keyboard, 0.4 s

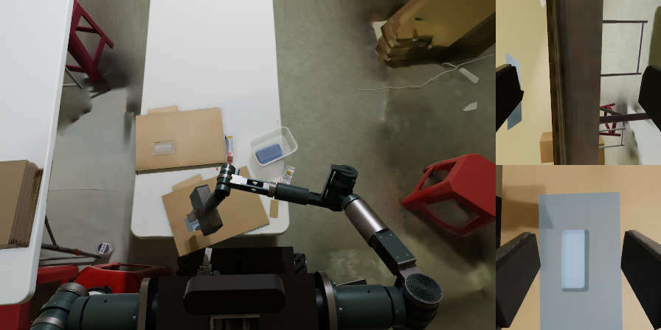R -178 1212 211, -39 91 -16, -38 0 93, 51. L -137 1304 100, 13 14 98, -3 99 -13, 75. Camera 1291, 1 94 33, 100 -1 0

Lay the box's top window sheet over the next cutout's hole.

R> d1 f21 s6 x2
